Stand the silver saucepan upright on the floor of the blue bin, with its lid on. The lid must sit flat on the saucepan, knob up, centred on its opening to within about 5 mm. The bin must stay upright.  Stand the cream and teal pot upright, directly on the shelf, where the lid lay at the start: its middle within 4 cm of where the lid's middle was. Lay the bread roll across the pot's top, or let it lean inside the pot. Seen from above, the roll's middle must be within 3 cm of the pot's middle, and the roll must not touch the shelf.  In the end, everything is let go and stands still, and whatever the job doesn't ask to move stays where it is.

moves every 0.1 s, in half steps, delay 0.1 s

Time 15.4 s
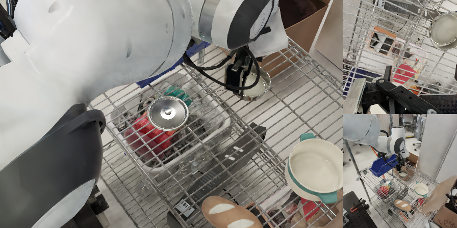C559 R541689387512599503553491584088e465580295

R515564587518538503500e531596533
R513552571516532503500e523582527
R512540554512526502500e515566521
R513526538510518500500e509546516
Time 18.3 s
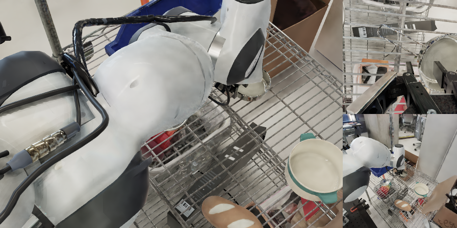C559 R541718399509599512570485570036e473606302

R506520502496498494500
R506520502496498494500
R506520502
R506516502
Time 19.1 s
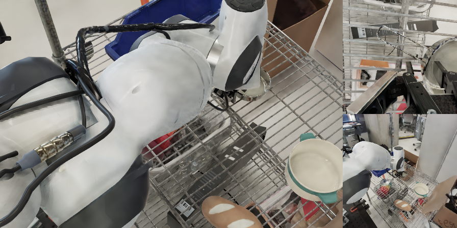C559 R541723400509599512570485570036e473610303

R506500500
hold
hold
hold
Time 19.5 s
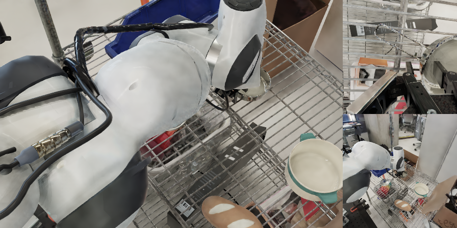C559 R542723400511599511569485570036e472610304

hold
hold
hold
R498500500502500502464
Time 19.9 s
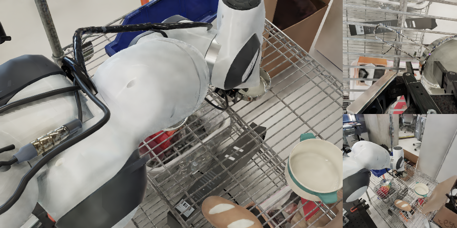C559 R543723400512599510569484570036e472610304

R498498500502500502464
R498498500502500502466
R496498498500500502476
R496498498500500502486
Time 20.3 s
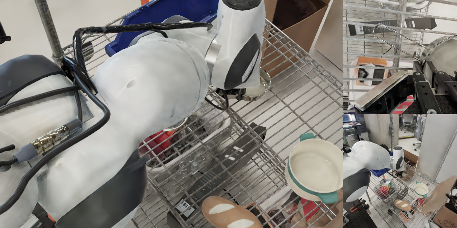C559 R543723400512599511569484570004e472610304

R496498498
R496470498
R496444498
R494398500
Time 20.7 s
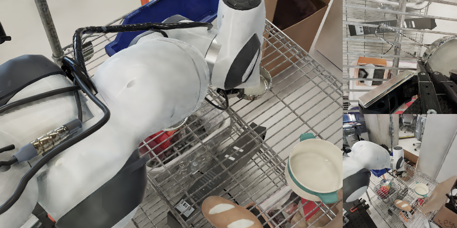C559 R543722400512599511569484570003e472609304

R486360497
R464342501
R444336502496496504497
R424364505494494504497
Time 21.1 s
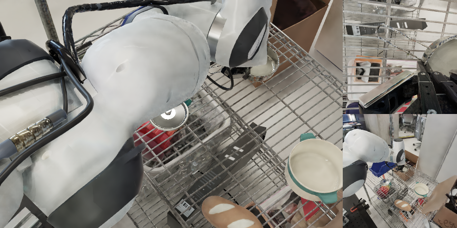C559 R544705403513598513570481569003e470600302

R414392507492494504497
R408424511492494504497
R407446515492494502497
R405460521492494502497
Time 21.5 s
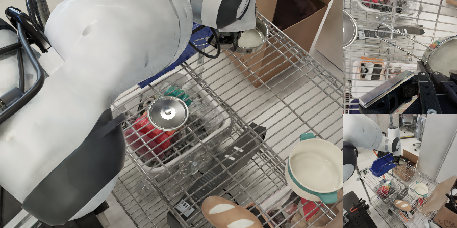C559 R534688408512598513567482572003e466589301

R403468522492494500497
R405474527492494500497
R405476527494494498497
R407478527494494498497
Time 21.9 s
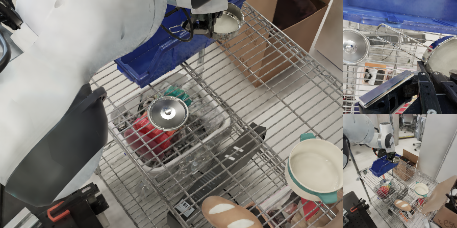C559 R520684414511599513565483574003e462584303

R409478527494494498497
R437482514494494496497
R446482512494496496497
R452484508492496496497
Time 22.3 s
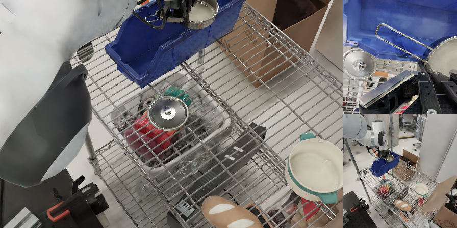C559 R508683420510599513563484576003e458582306

R454484508492496496497
R464484505494496494497
R470484505494498494497
R474484501494498494497
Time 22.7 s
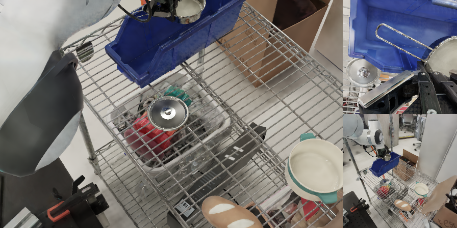C559 R501682424509599512561485578003e456582308

R478486499494498494497
R480486499494498494497
R482486499494498494497
R486486497494498494497
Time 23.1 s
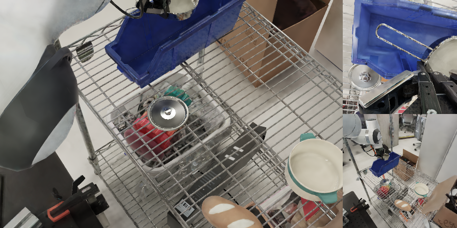C559 R498682425509599512561485578003e455581309

R486486497494498494497
R486486497494498494497
R488486498494498494497
R492486496494498494497
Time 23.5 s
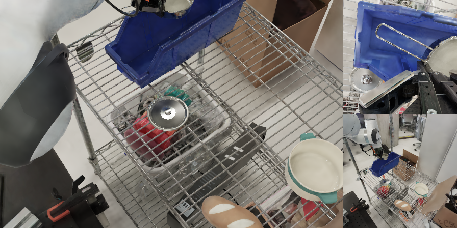C559 R495682426509599512560485578003e454581309

R496486494494498492497
R500486492494500492497
R502486492494500494497
R502486492496500494497
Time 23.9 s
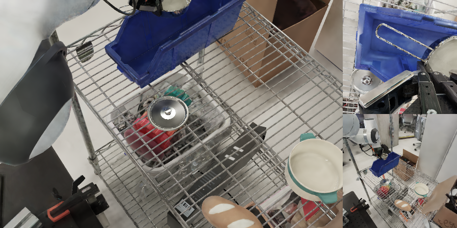C559 R494682427509599512560485579003e453581309

R502486492496500494497
R502488494496500494497
R500492494
R498498496
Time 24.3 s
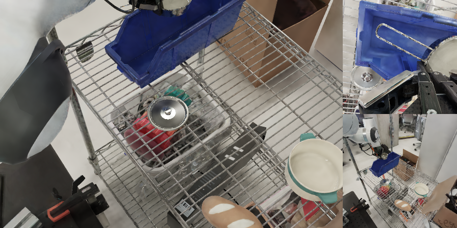C559 R495680426511599510560485579003e453581309

hold
hold
hold
hold
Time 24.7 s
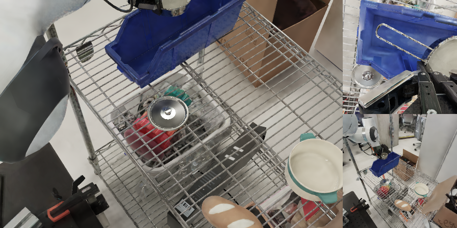C559 R494680426512599509560485579003e453580309

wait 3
R500524500
R498548500502498500497
R498574502
R500592506
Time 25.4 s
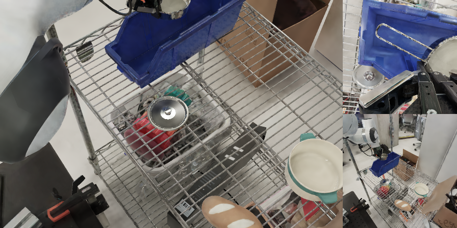C559 R494682424512599508559486579003e453581309

R504604510
R503608514
R503608518
R503606520
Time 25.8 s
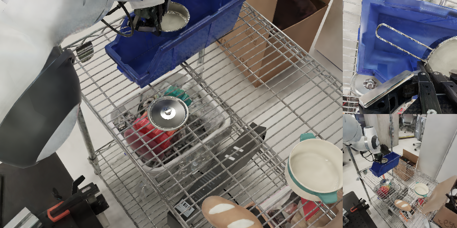C559 R494696423512599508559486580003e455585311

R503598522
R505588524
R509574526
R509562528
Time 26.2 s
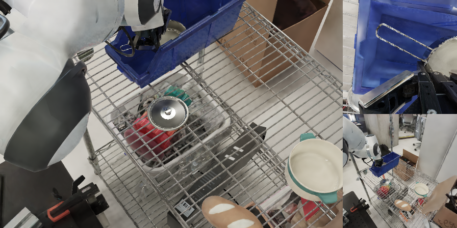C559 R493710422511599508559487580003e456592314

R511552528
R509546528
R509540526
R509536526
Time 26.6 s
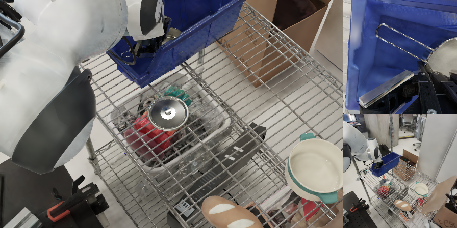C559 R493715422511599508559487580003e457596315

R509530524
R509530524
R509530524
R509532522
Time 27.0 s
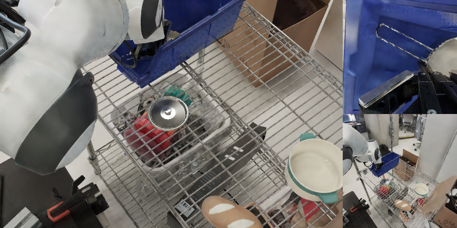C559 R493718423511599508559487580003e457598316

R509528522
R507524522
R507518522
R507516522
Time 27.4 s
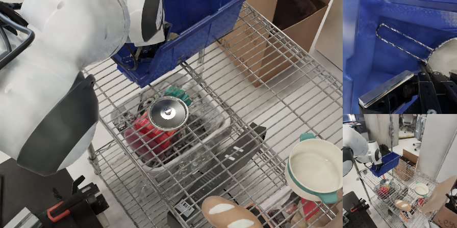C559 R493720423511599508559487580003e457599316

R507514522
R509516520
R507516518
R506512512
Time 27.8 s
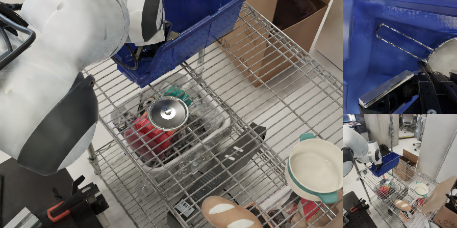C559 R493721424512599509559485580003e456600317

R504508508
R502500504
hold
R500496498
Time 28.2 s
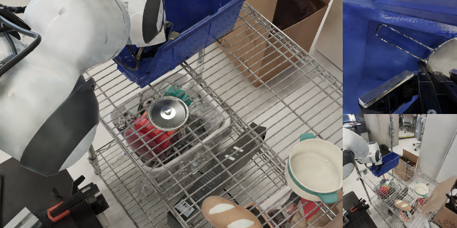C559 R494722426512599511559484579003e456603318

R498498496
R498498494
R498498494
R498498494
R498498494
R498498494
R496498494
R496498494498500502533
R498498494498500502533
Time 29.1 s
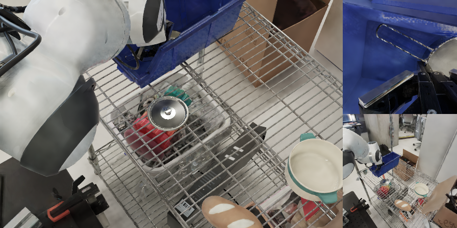C559 R494722426512599511559484579003e456603318

R498498496498500502531
R498496496498500502522
R498470496498502502513
R498442496
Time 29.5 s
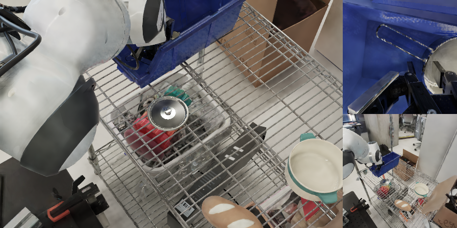C559 R494722426512599510559484579034e456602317

R496398494498506506500
R492364490498510508500
R493348472498514510500
R494346456500516512500
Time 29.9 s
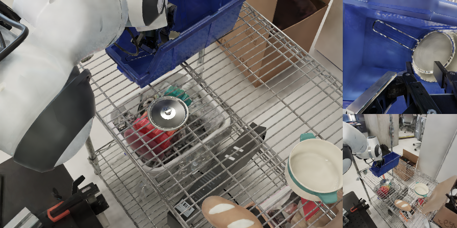C559 R496706426512599509561485578036e456594314

R494376432498516512500
R495408416498516512500
R498450402498514512500
R496478396500514510500
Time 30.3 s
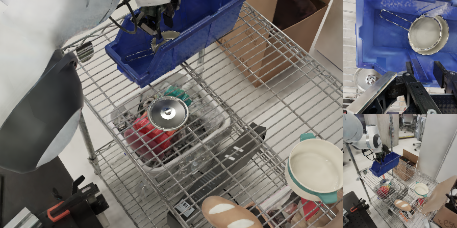C559 R498689418510599508567488574036e456581307

R496500394500512510500
R498510400504512508500
R497518406504512508500
R497522412506512508500
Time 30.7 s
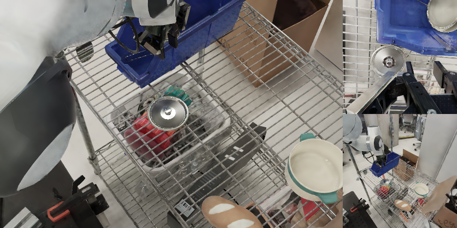C559 R500690403508600504570491571036e457574299

R492512444506508506500
R492516456508508506500
R493520468508508506500
R493522474508508506500
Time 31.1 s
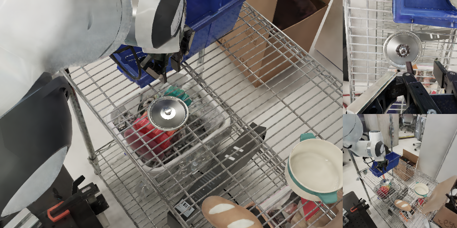C559 R501695392506600503572493569036e458570294

R497516486508508504500
R498516498508508504500
R500516506508506502500
R500516512506506502500
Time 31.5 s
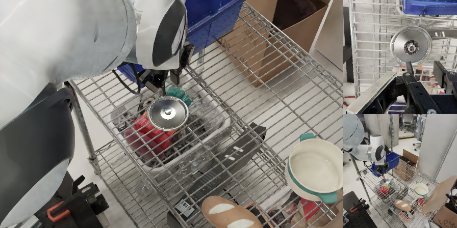C559 R500699387504600503574495567036e459570292

R499518514506506502500
R501518518508506502500
R501518522508504502500
R503520524508504502500
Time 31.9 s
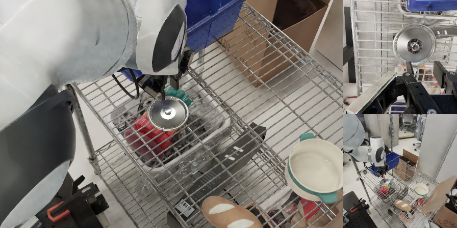C559 R500701385504600503575495566036e459570292

R503522526508504502500
R503522526508504500500
R503516528508504500500
R503512528506504500500
